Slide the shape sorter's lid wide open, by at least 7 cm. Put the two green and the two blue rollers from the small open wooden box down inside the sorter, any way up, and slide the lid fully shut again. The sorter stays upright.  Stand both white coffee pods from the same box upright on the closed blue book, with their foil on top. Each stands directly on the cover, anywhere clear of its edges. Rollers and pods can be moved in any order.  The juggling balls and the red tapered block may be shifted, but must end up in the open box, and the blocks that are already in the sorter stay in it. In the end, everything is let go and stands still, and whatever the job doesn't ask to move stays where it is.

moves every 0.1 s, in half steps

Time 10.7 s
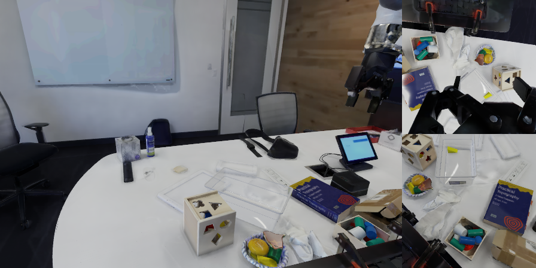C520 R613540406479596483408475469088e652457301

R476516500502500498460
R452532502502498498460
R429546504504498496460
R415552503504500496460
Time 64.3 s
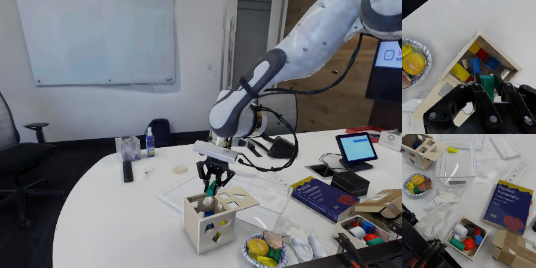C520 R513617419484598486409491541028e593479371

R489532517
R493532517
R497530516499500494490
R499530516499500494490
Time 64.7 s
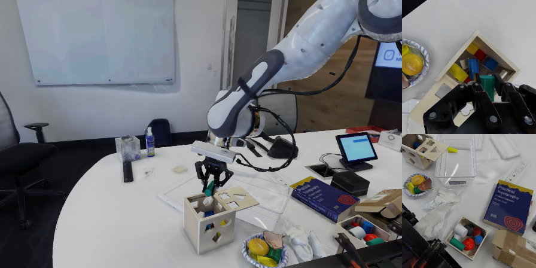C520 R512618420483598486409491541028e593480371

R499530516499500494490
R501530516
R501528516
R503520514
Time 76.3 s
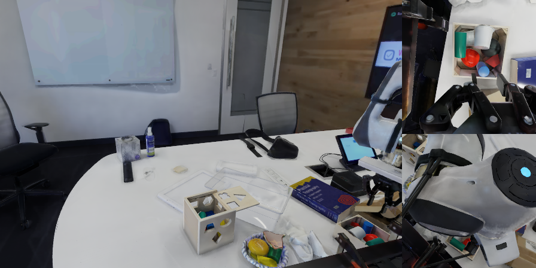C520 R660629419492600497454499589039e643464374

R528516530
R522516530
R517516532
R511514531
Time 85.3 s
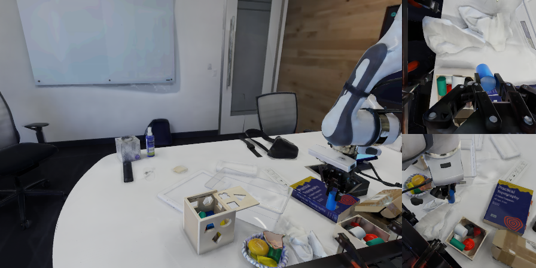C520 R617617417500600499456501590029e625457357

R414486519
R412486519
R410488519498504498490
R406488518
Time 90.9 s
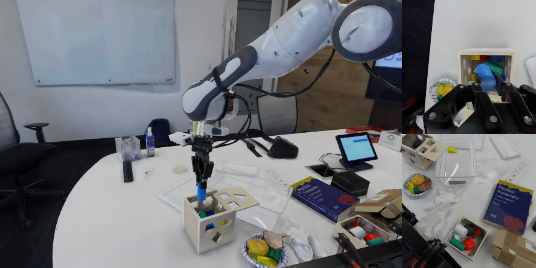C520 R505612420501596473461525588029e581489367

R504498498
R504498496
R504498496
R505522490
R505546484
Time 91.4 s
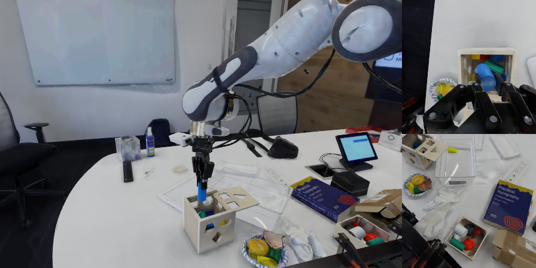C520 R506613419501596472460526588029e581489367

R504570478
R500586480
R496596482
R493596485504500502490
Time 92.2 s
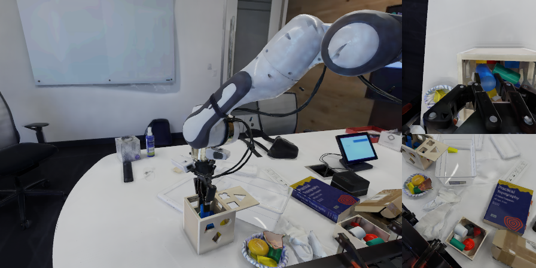C520 R508631413504596473461527588029e577495368

R486546495
R486544497
R486540499
R486536499
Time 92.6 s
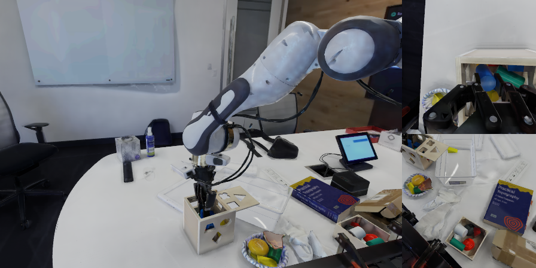C520 R509635412504596473461527588029e576497368

R486536499
R486536499
R486536501
R486534501
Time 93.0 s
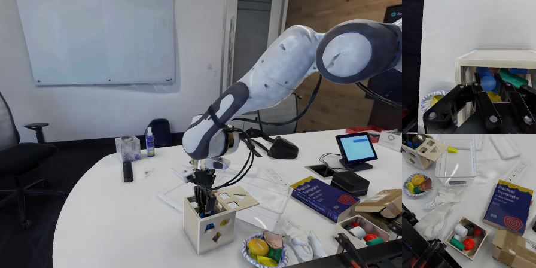C520 R509638411504596473461527588029e575499369

R486528503
R486522505
R484518505504500504490
R484516505504500504490
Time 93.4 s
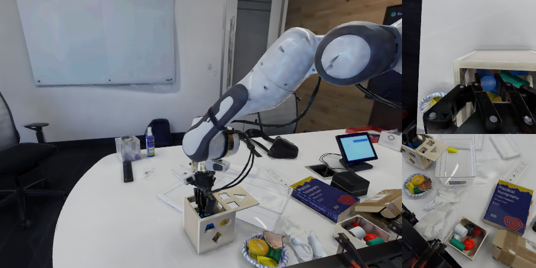C520 R508639411503596473461526589029e575500369

R488514505
R491512507
R495508510
R497502510
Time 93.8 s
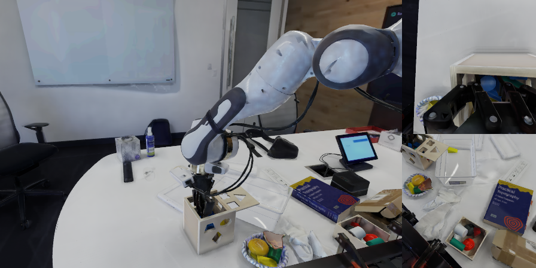C520 R507641411502597474461525589029e574501368

R499500506
hold
hold
hold
R502498496
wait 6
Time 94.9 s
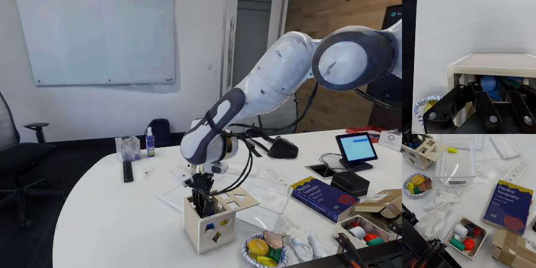C520 R507641412502597474461524589029e574501368

R502498498498500500514
R502498498498500500511
R502498498498500500511
R502498500500500500505
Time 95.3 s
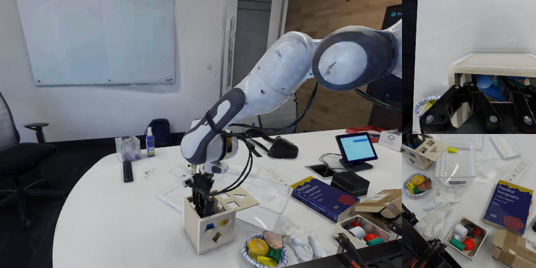C520 R507641412502597474461525589040e574501368

hold
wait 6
R499470508
R499442516
R500416520
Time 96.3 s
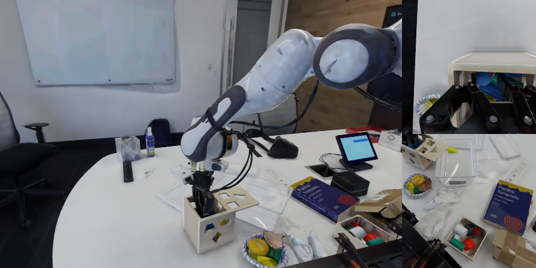C520 R506638413501597474461524589040e575500368

R502400522
R523406518502504498500
R545418514504508496500
R578450503509514493500
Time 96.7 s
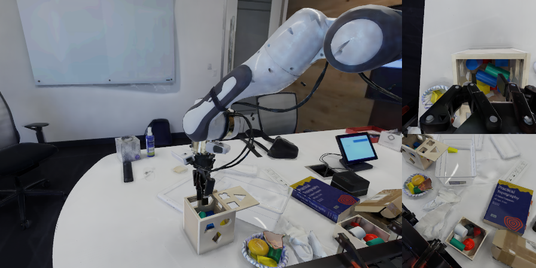C520 R508625418499597475463523590040e578492366

R599472490513520491500
R610488485515524491500
R612494481517526491500
R610494479517526491500
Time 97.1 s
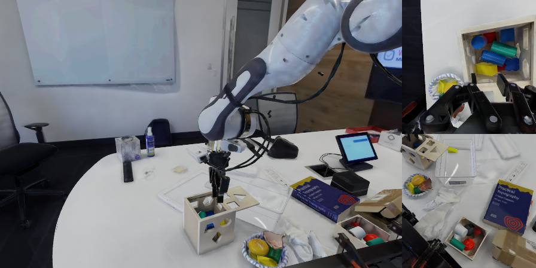C520 R522623418500598480474520594040e583484363

R608490479517526491500
R606490479511528491500
R604490481507530493500
R602490482503532492500
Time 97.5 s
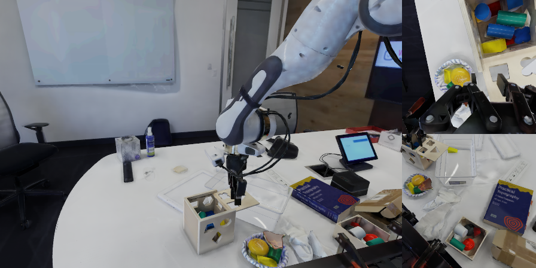C520 R537624416503598483487518598040e587477360

R600492486501532492500
R596494486501532494500
R594496486501534494500
R592496486499534494500
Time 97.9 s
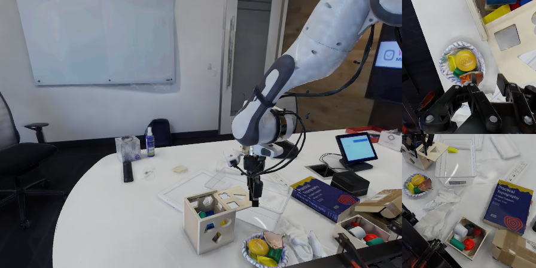C520 R553624415505598480503520598040e591473360

R591496488499534494500
R591496490499534494500
R591496492501534494500
R591496492500532496500
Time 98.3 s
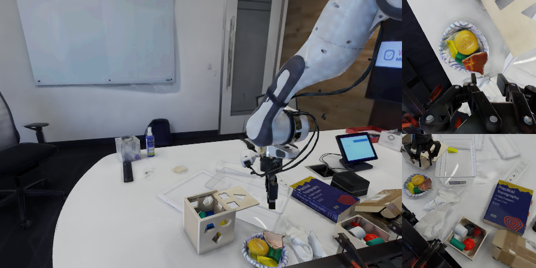C520 R567625414506597477520521596040e595471360

R589496491500532496500
R589494491498534496500
R589494493499534494500
R587494493501534494500
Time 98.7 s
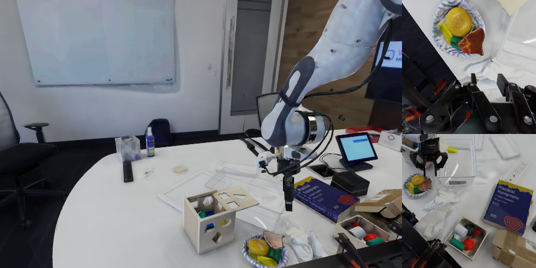C520 R582626413507596474535523591040e598469362

R587496493501532494500
R585496493501532494500
R587496495501534494500
R587496497501534494500
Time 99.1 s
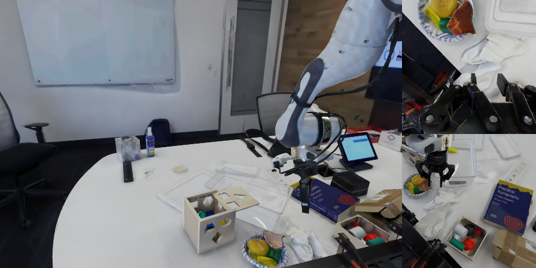C520 R597627411507595470550523584040e602468363

R587498497501534494500
R587498497501532494500
R585498497501532494500
R584498499499532494500
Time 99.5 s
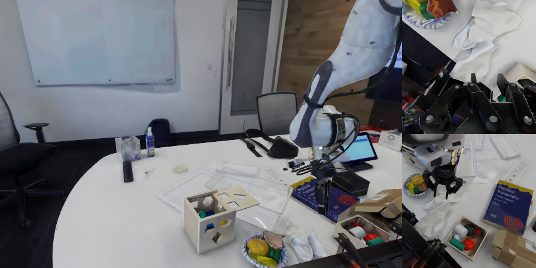C520 R611627410506594467563522574040e605468366

R584498499499534494500
R586500499499534494500
R589504497497534494500
R589508497497532492500
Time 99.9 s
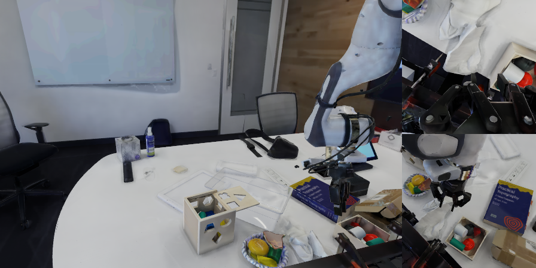C520 R625627410503594465575521563040e609468369

R591512498497532492500
R590516500497528490500
R592518500497524490500
R586520501499518492500
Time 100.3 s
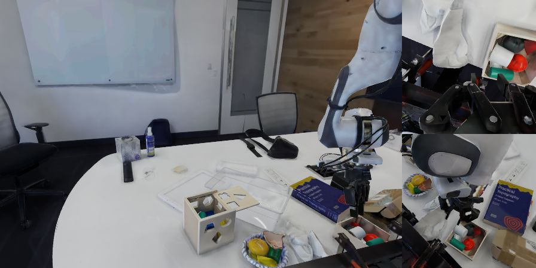C520 R639629408501593464584519551040e611469373

R576520502499516494500
R566518508501512494500
R547514512500506496500
R539514515502504496500
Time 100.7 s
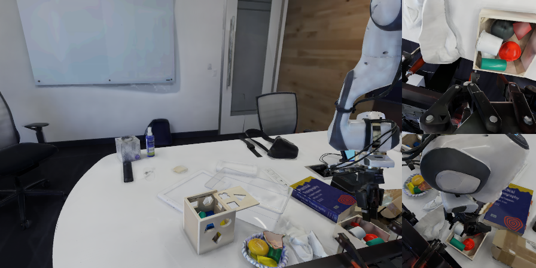C520 R647630406500593462588518544040e613471376

R535514519
R535514519502502496500
R535514519
R535512519502502496500
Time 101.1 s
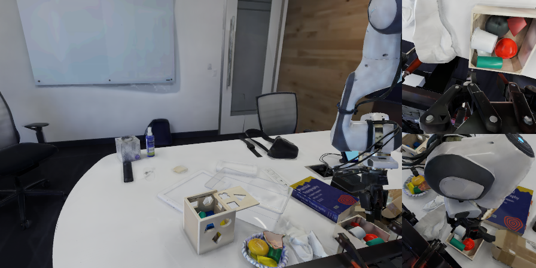C520 R650631406500592462589518542040e614472378

R533512519
R533512519502502496500
R531512519
R525510518
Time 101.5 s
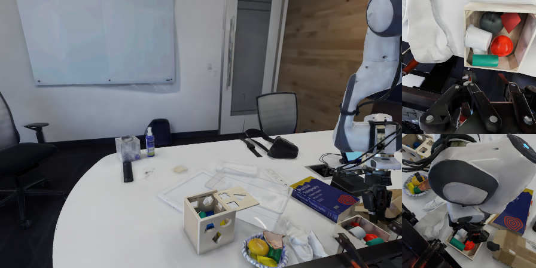C520 R653632406500592462590517541040e614473379

R519510518
R515508517
R512508519
R512506519
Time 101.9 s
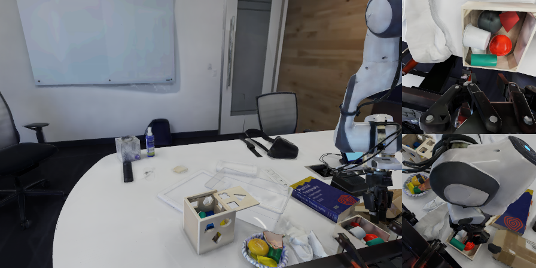C520 R654632406500592462590517540040e614474380

R512506519
R511506515
R507506509
R504506504
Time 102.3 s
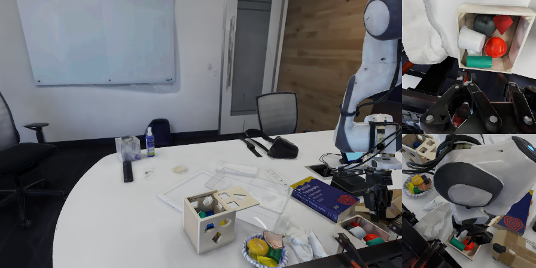C520 R656633408501593463590516541040e614475381

R500504502
R496502500
R494500499
R496500500
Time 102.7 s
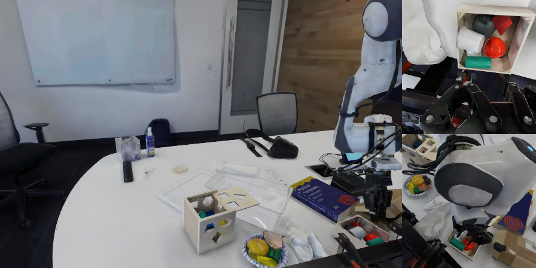C520 R656633408501593463590516542040e614475381

hold
hold
hold
R497516494502502500540
R495534490502504502540
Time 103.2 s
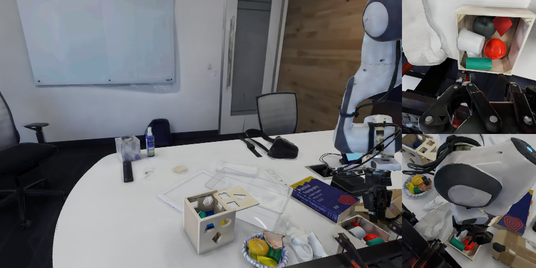C520 R655634409500593463590516541048e614476382

R498550482500504502537
R502560476500502502529
R506556476498500500520
R506550480498500500512
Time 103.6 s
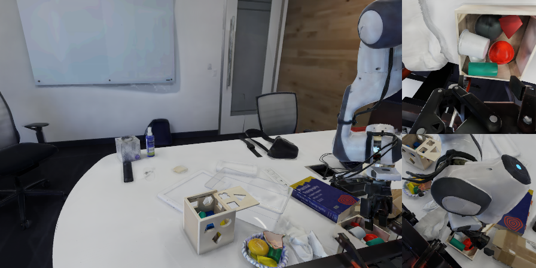C520 R654642405498593464591517539079e615480386

R505542486
R505538490
R504528494
R504526494
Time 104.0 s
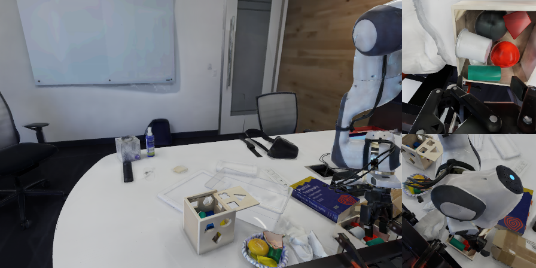C520 R655647403498593464591517539081e615483390

R504524494
R502524494
R504518494
R504518494
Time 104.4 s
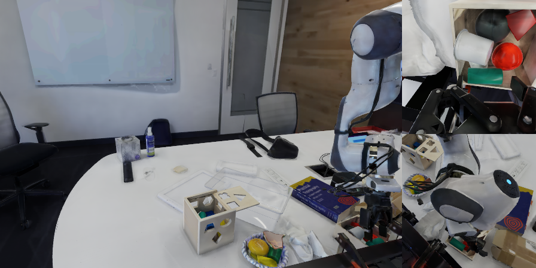C520 R654649403498593464591517539081e615486391

R504518494
R504520494
R504520494
R504514494
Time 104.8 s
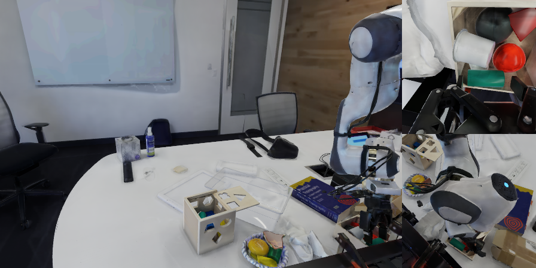C520 R654651402498593464591517539081e616487393

R504510496
R504506498
R504504500
R504504500
R504502500
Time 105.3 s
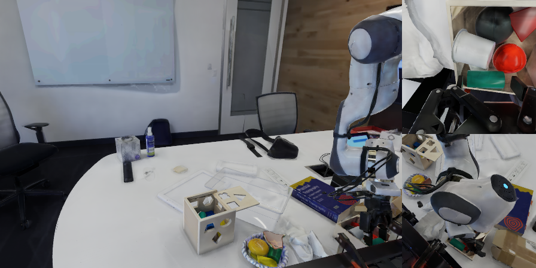C520 R655652402498593463591517539081e616488393

R504502498
hold
hold
hold
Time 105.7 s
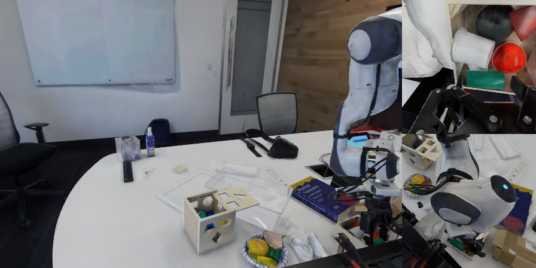C520 R655652401498593463590517539081e616488393

hold
hold
R500500500500500500460
R500500500500500500460
R500500500500500500460
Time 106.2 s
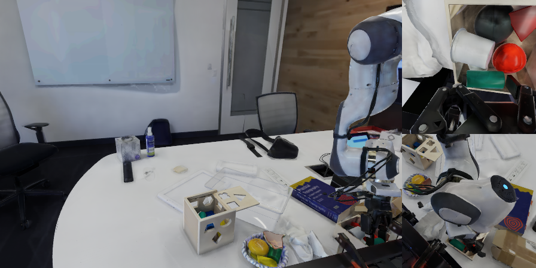C520 R655652401498593463590517539065e616488393

R500500500500500500460
R500500500500500498460
R500500500500500498460
R500500500500500498460
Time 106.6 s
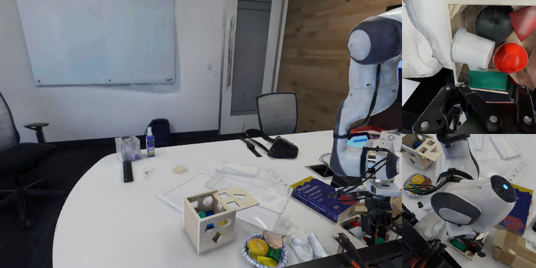C520 R655652402499593464590517539061e615488393

hold
hold
hold
hold
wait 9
